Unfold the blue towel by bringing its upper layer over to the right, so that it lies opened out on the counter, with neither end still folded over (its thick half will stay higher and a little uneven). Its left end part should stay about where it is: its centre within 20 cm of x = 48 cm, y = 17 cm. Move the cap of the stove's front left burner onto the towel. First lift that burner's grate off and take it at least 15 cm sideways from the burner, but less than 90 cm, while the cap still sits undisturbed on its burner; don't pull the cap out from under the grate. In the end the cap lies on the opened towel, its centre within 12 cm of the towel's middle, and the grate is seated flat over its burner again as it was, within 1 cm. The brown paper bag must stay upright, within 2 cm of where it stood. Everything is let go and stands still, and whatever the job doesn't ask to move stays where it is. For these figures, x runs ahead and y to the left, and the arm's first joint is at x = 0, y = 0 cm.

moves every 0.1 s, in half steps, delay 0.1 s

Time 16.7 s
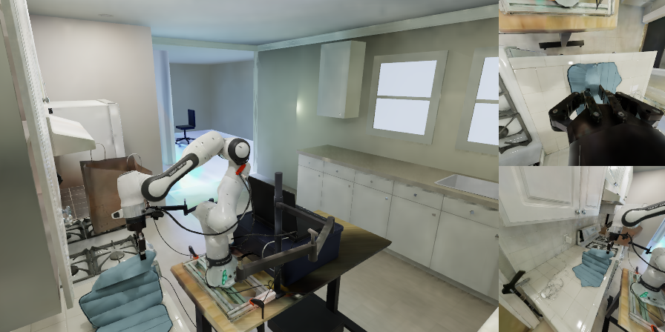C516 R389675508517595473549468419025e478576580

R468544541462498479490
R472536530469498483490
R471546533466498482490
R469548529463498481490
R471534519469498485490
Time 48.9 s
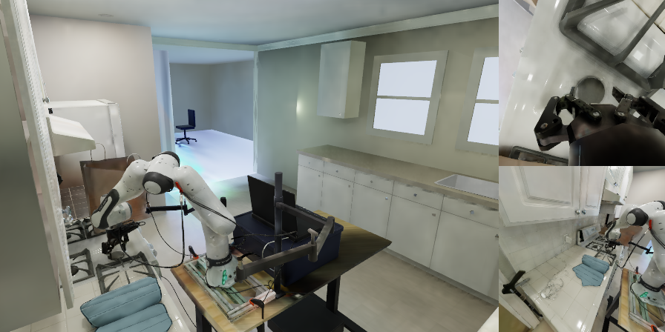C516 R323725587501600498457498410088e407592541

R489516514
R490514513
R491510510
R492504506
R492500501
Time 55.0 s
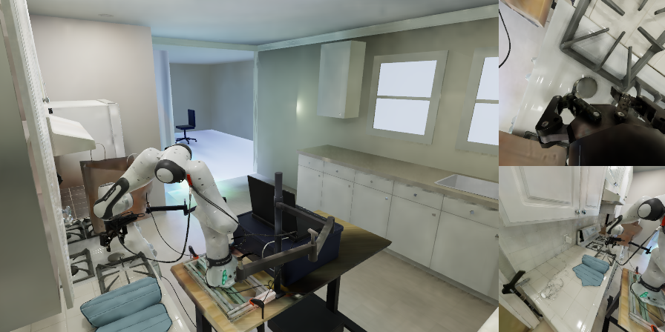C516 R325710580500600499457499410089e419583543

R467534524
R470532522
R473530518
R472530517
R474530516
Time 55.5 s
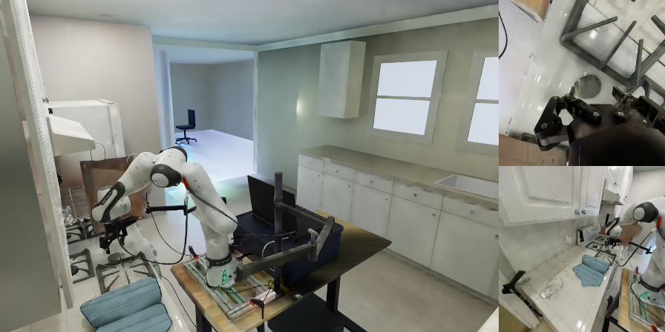C516 R324714582501600500457500410089e415585541

R475530518
R475530518
R476524515
R477520512
R478516510
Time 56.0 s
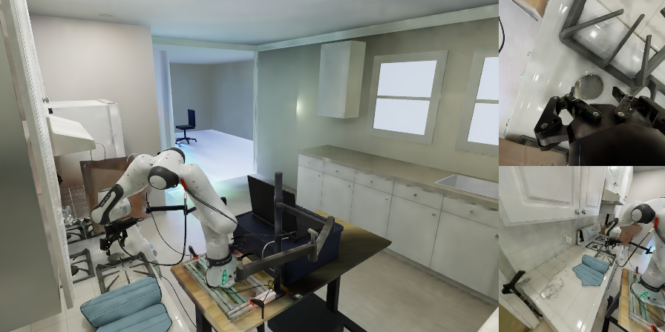C516 R323717584501600500457500409089e413587541

R478514510
R478512510
R483512510
R488510508
R493506503
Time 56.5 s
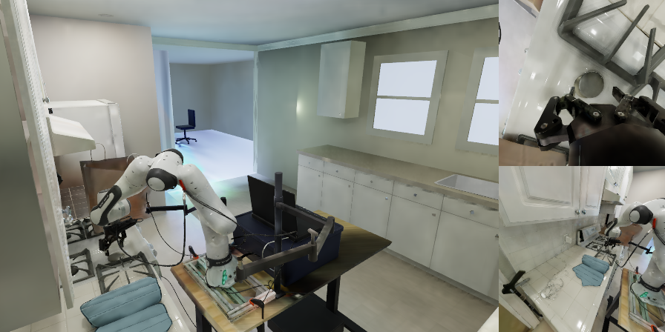C516 R321719585500600501457500410089e411589540

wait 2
R502496499
R504496498
R504496498
R504496498
R504496498
R504496498
R504496498
R504496498
R504496498
R504496498
R504496498
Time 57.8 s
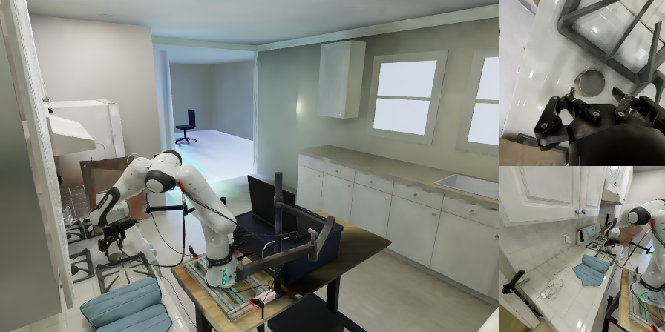C516 R320719585500600501457501409089e410590540

R504498498
R505500498
R506502499
R506502499
hold
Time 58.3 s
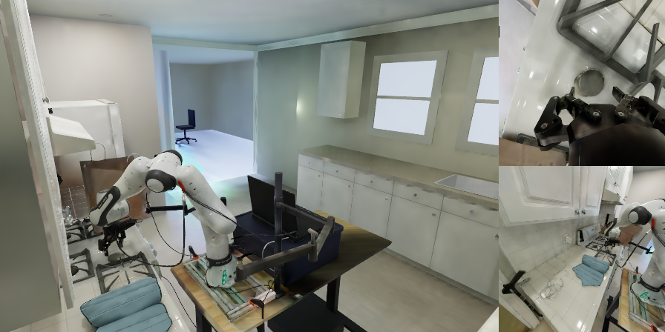C516 R321719585499600501457500410089e410589540

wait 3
R500506500500502500500
R502512499500506500500
R502514499500508500500
R501518497500510500500
R499522498503512501500
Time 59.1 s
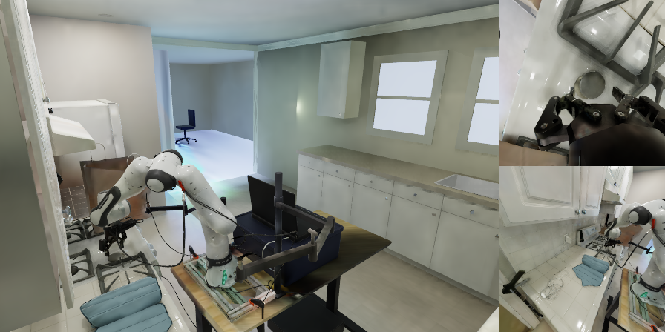C516 R322720585500600500456500410089e410589540

R495522498503512501500
R493524499503512501500
R493526499503510501500
R492530501503508501500
R491534504504506500500
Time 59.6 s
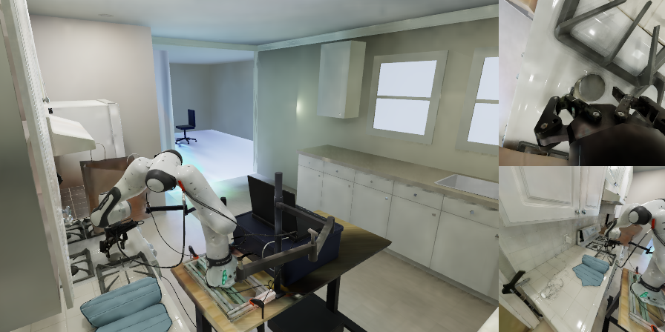C516 R323721584500600499454499411089e410589540

R490536507504506500500
R490536507504506500500
R488536508504506500500
R488534508
R488534508
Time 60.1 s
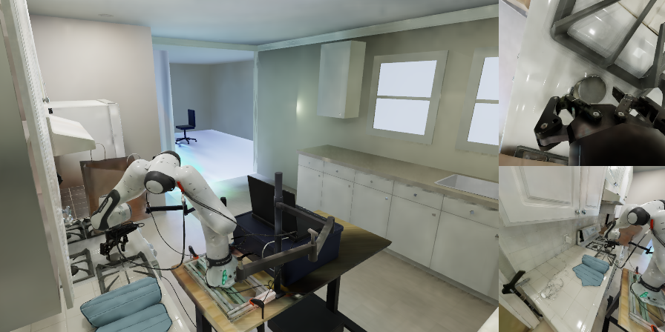C516 R323725583500600500453500412089e409591539

R488534508
R489530509
R489526509
R486520508
R486518508
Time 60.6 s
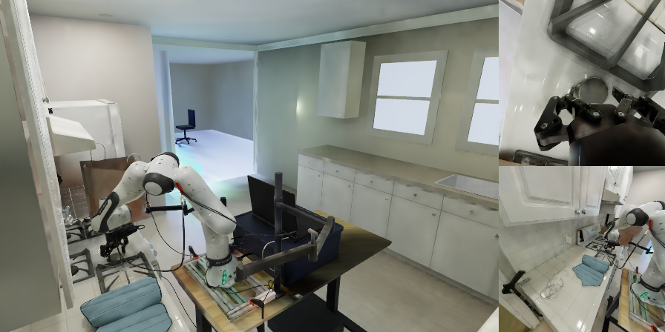C516 R323727583500600500452500412089e407592539

R485516506
R488516508
R487512506
R491506504
R495504502
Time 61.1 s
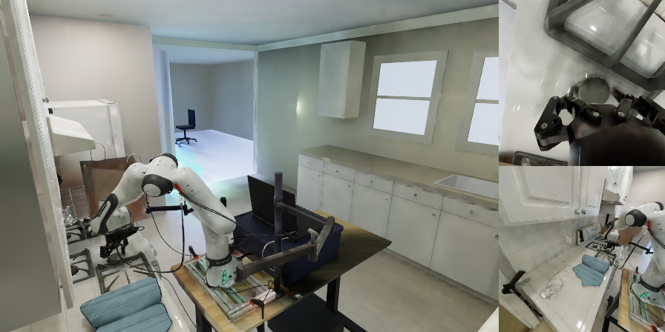C516 R321729584499600501451501413089e406593539

hold
R503504501
R500500500
hold
hold
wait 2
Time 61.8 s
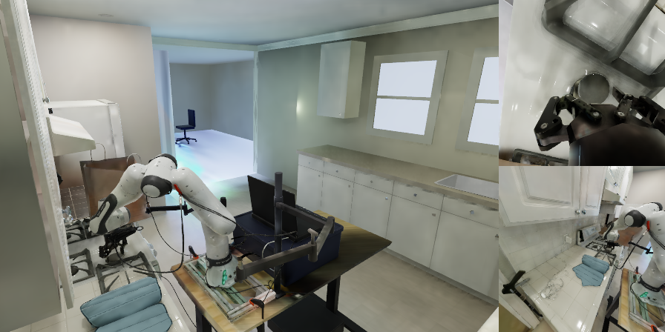C516 R320729585499600502451501413089e405594539

hold
R507498497
R511496495497500497500
R511496495497500497460
R511496495497500497460
R510498493497500497460
R515506489497500497468
R514510487498498496474
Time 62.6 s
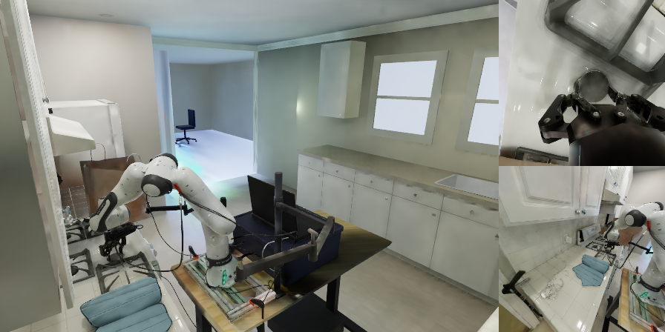C516 R320727586499600501450500413071e406593539

R514510487498498496474
R514510487498498496474
R514510487
R514510487
R514510487
R514510487
R514510487
R514510487
R514510487
R514510487
R514510487
R514510487
R514510487
R514510487
R514498487
R512488488
R512478488
R512468488
R509468491
R508468494
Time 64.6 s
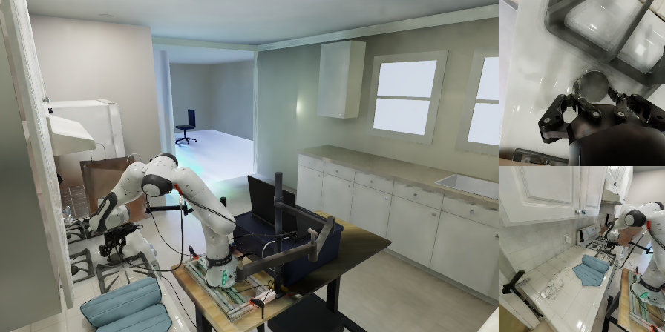C516 R321727584500600500451500413071e406593539

R506468499
R504468500
R504468500
R504468500
R503470501
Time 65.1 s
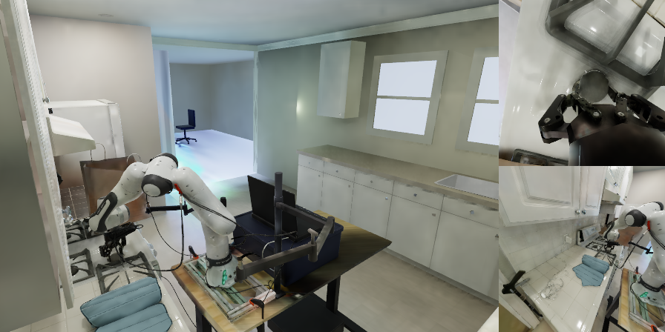C516 R321726584501600500452501413071e407593539

R502476499
R504486498
R506496499
R506502499
R503506501
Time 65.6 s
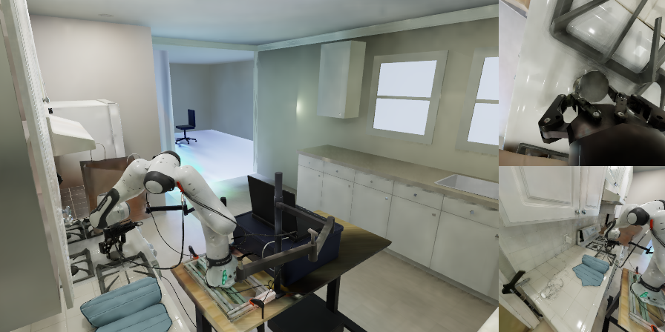C516 R322722584500600499451500413071e409591540

R498504501
R496504502
R495502502
R495502504
R495502504
R495502504
R495502504
R495502504
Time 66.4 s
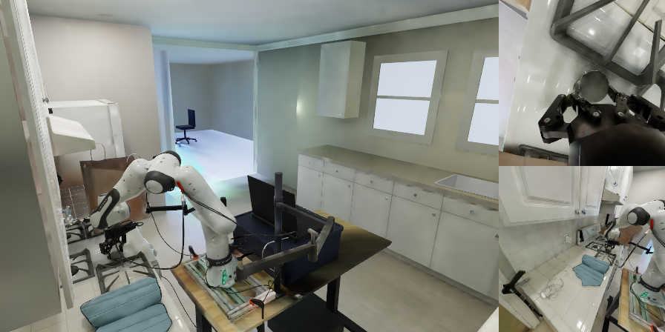C516 R322723584500600500451500413071e409591540

R497502503
R499504503
R499504503
R499504503
hold
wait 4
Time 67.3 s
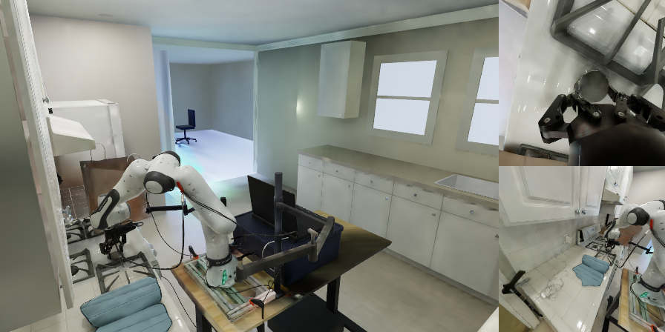C516 R322723584500600500451500413071e410590540

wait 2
R498474496
R498448495
R503418481
R511394465
R527390433493502499490
R541396410491504500490
R557424396490506498490
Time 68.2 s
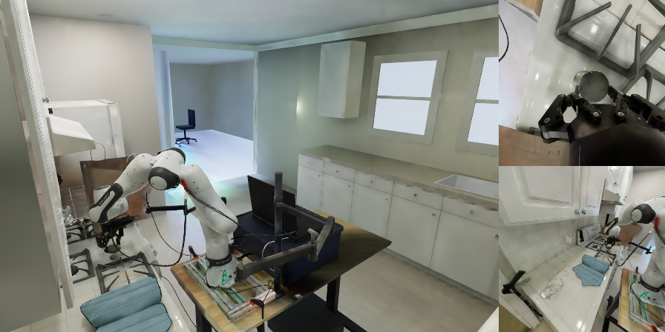C516 R320708581499600505450503413071e417585540

R569450390490508498490
R571472398489508496490
R572480400489508496490
R568482402490510498490
R564482408491508500490
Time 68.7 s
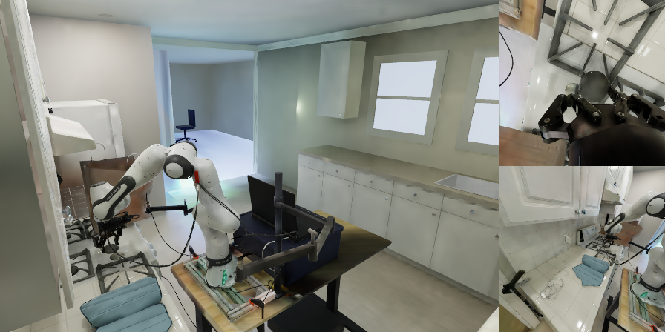C516 R327701564500600504446504416071e430577545

R563482404489508500490
R562482403489508500490
R559482406489508500490
R558482404489508500490
R558482400489508500490
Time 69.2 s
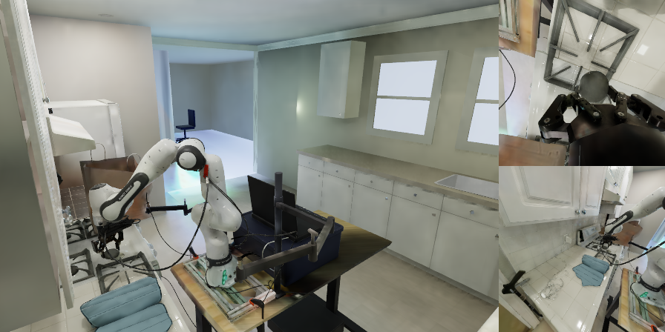C516 R335699549500600504441503420071e438573553

R558482404491508500490
R560482403491508500490
R563482404493508499490
R562482409493506499490
R565482410494506496490
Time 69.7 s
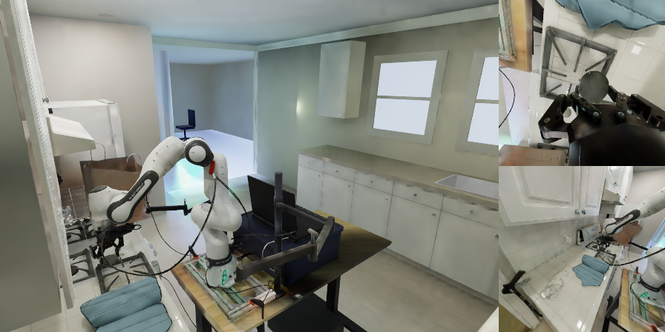C516 R341696532498600502436501423071e443572559

R568484413494506496490
R569484419496506495490
R574486419496508495490
R576488420498508495490
R576488425498508495490
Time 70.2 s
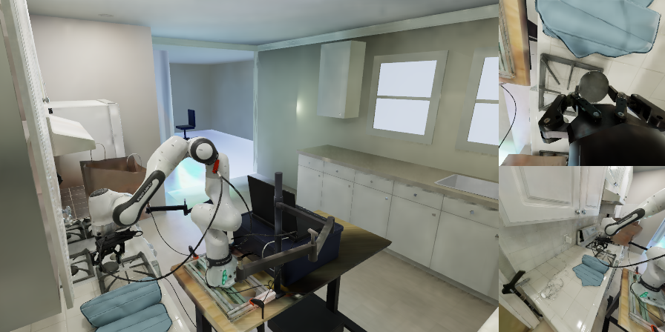C516 R349694516498600501431499427071e446572561

R579490426498508495490
R579490427498508495490
R579492432498508496490
R582492433500508496490
R584494432500508496490
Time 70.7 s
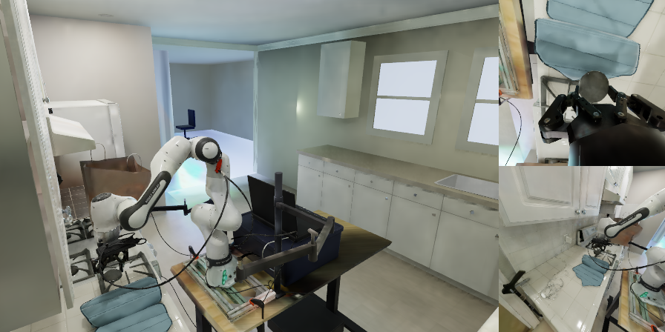C516 R358693503498600500427499431071e447571561

R582494437500508496490
R583496437499508494490
R585496436498510495490
R584496438498510495490
R585496436498510495490
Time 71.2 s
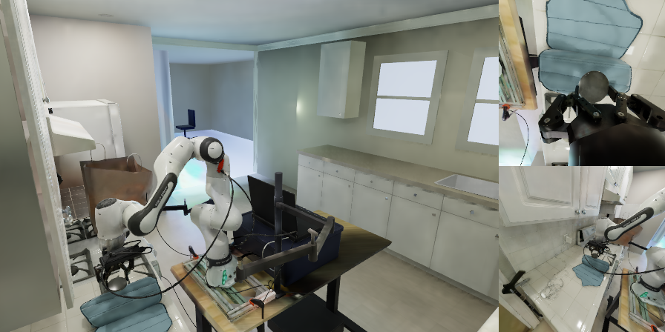C516 R370693488497600501423499436071e449571560

R587496431497510493490
R584496434497510493490
R584504432497510493490
R582514433497512493490
R577520437499512494490
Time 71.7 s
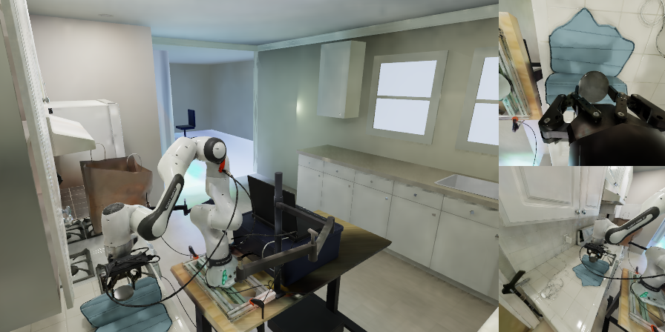C516 R382693475497600500419498441071e450571557

R565544445499510494490
R553560452499506494490
R544568461499504494490
R531554475500504496490
R524548485
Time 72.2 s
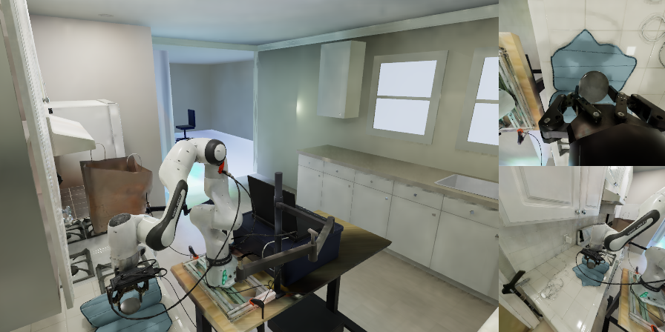C516 R390700467498600501417499444071e449571550

R522542490
R521538493
R521536493498502495490
R522532495
R522528495
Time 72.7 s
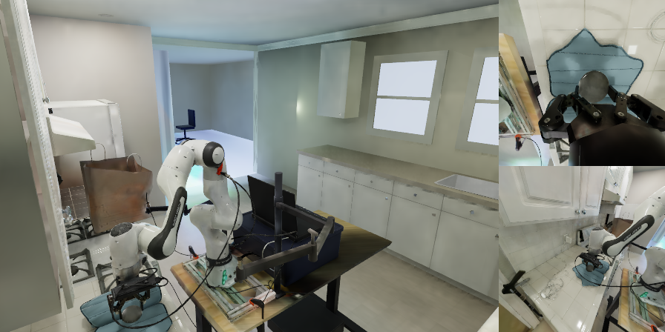C516 R391707466498600501416498445071e448572544

R522526495
R520526496
R520526496
R520520496
R519514498498496495490
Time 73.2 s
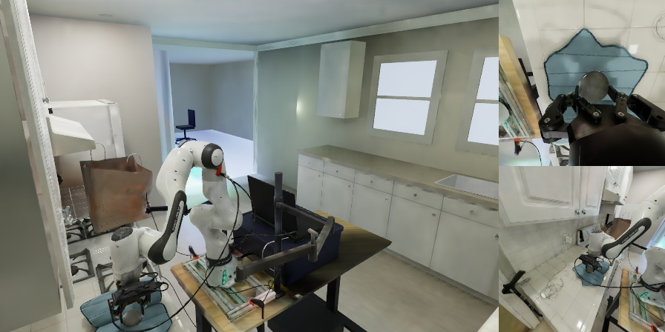C516 R391710465498600501416498446071e447573541

R519508498498496495490
R519506498498496495490
R519504498498496495490
R519504498498496495490
R515504500
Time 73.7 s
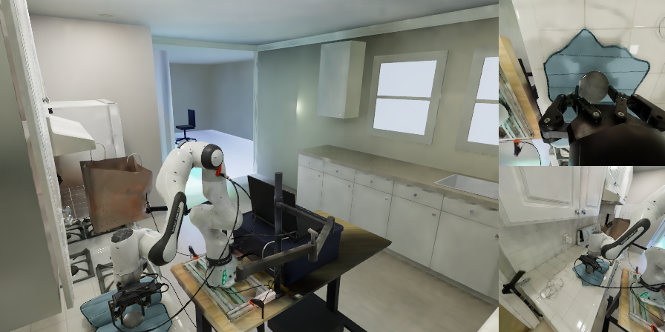C516 R392711465499600500416499445071e447573540

R511502500
R505500502
hold
hold
hold
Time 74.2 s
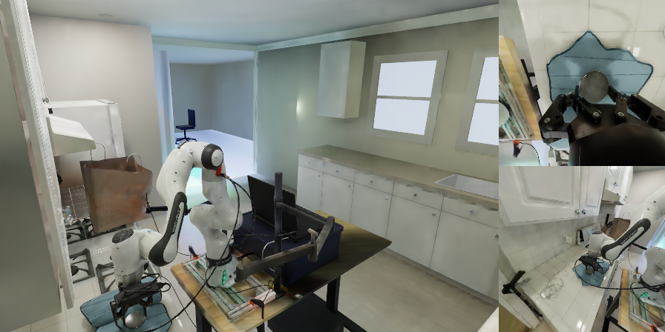C516 R393712465500600500417500444071e447573540

hold
R500514500
R499526498
R497536499
R497532499
R495532498
R497530497
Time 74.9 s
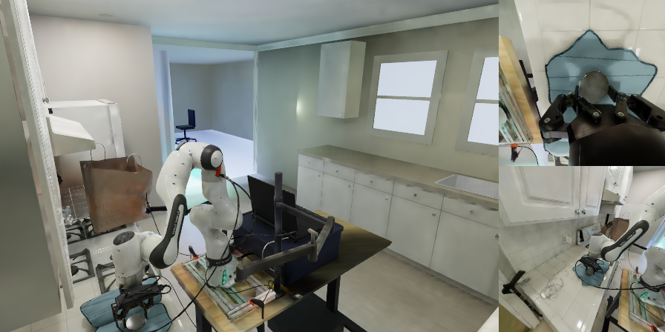C516 R394715465500600499417500445071e447573538

R497528497
R497524497
R497524497
R497524497
R497526497
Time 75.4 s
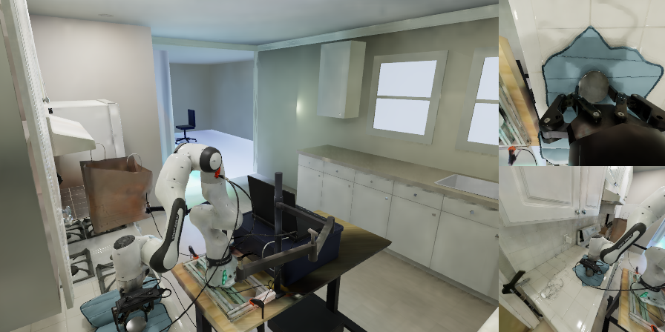C516 R394718465500600499417500445071e446574535

R497522497
R495516498
R495512498
R495508498
R497506497
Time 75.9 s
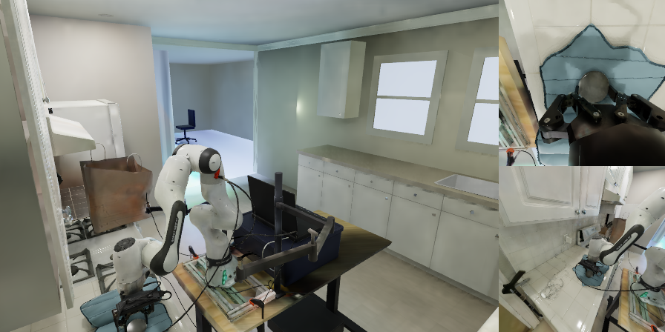C516 R394721465500600499417500444071e446575533

R497506497
R497506497
R495506498
R495504498
R495504498
R496504500
R496504500
R498504501
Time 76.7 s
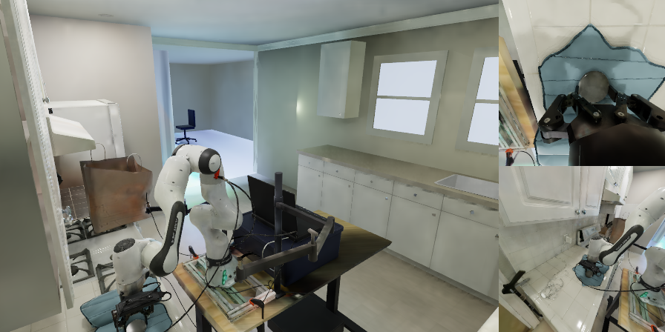C516 R393721464500600499417500444071e445575533

R499504503
R500504504
R502502504
R502502504
R502502504
R502502504
R502502504
R502502504
R502502504502500499518
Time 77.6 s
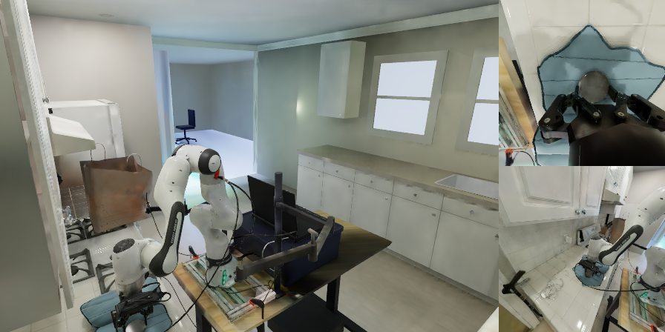C516 R393721464500600499417500444071e445575532

R502502504502500499518
R502502504502500499518
R501498502500500500511
R500492496
R499486494
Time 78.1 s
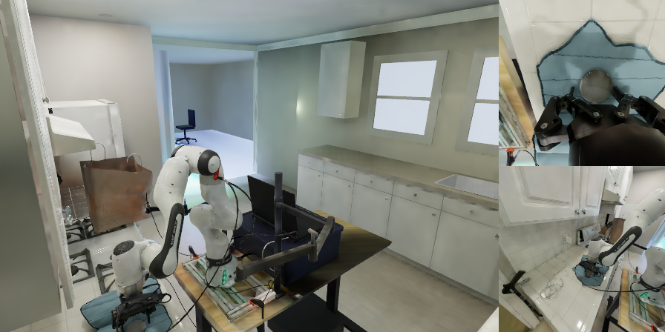C516 R393723465500600501417501445089e445576531

R499486494
R502488495
R504490498
R504492500
R505494502
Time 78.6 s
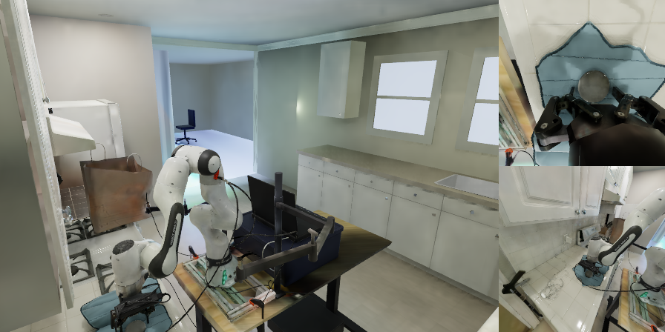C516 R392721464500600500417500444089e445576531

R506498504
R505500506
R505502506
R505502506
R503500503
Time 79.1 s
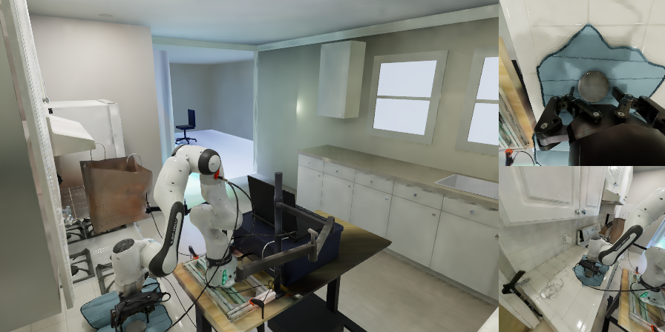C516 R393721464500600500417500444089e445575532

R501500502
hold
hold
R500464500
R498426501
R495382504501490502500
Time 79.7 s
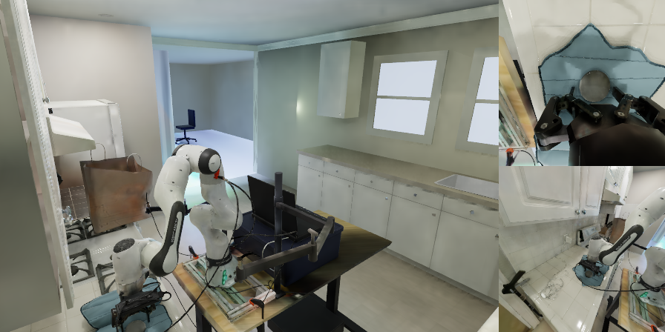C516 R394719465501600500417500444089e446574536

R490350507501484502500
R474354525499476503495
R459372545499470503495
R444416566501462502486
R436452579501456502490
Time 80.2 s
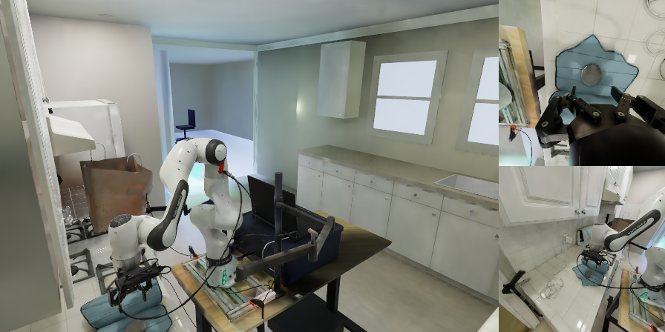C516 R392697468500600499426500433083e450571552

R447480563503464501492
R448498565503464501490
R449504568503462501489
R450506564503464501491
R447504572501462502490
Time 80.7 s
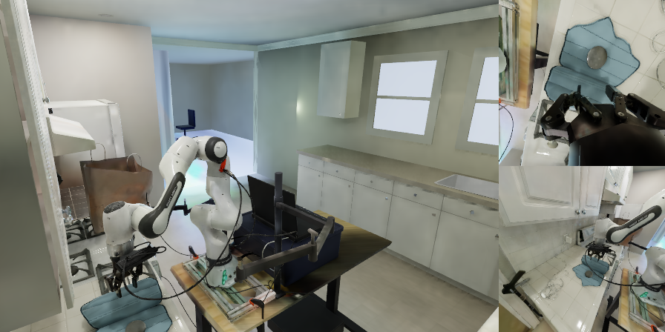C516 R381692481501600499446500416063e451571561

R442502576502460504490
R448500569502464504492
R447500572501464502490
R443500574501460502490
R447500567501464502491
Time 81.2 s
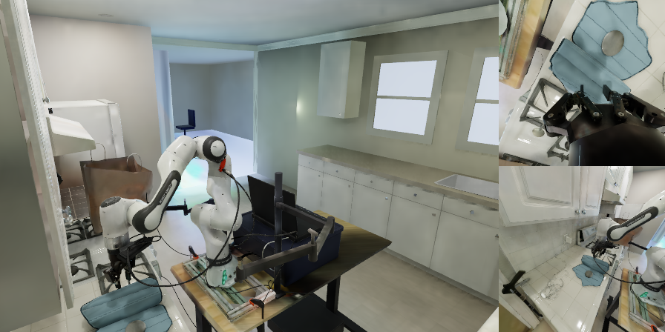C516 R373693494501600499468499405042e451571565

R446502575503462503489
R445504577503460503489
R450504570503464503490
R450510575503462503492
R450512579502460504493
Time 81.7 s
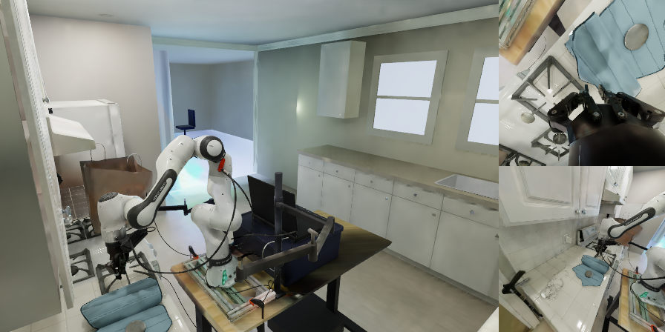C516 R365694507501600499490499400030e450572568

R454512569502466504494
R454518573502464504494
R454524578502462505494
R458524567502466505495
R458532573502466505494
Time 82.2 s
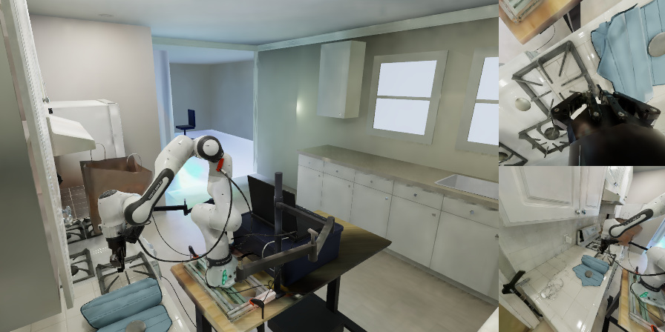C516 R360697520503600498514498401017e450572570

R458538578503462507494
R459536571503468507500
R459538575505468506495
R459536575505468506495
R458534573506468508500
